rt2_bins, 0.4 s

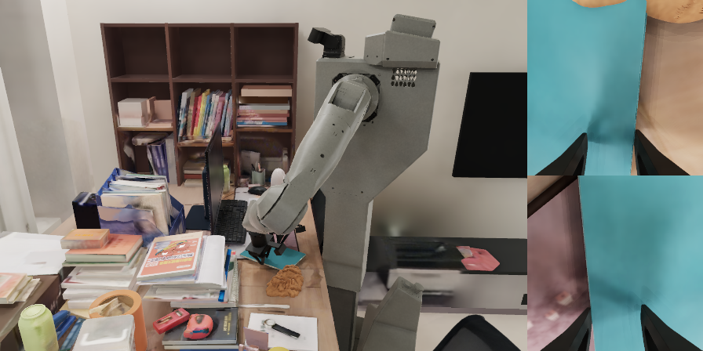R 268 81 29, 5 28 -96, 16 95 28, 39. L 280 206 30, -6 -30 -95, 16 94 -30, 37. Camera -221 1412 849, 36 -87 -34, -92 -38 0

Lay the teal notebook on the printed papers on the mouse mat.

0 128 128 144 128 128 128 144 128 129 144 128 128 128 147
